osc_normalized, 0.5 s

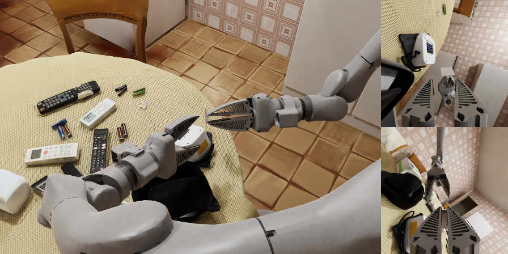R 477 -25 163, 62 78 6, 39 -37 84, 15. L 480 47 166, 6 -95 -31, 32 -27 91, 71. Camera 90 507 865, 44 -50 -75, -75 -66 0

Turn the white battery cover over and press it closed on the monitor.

[-0.105, 0.093, 0.008, -0.055, -0.113, 0.120, 0.82, -0.001, -0.001, 0.001, 0.001, 0.000, -0.004, -0.20]
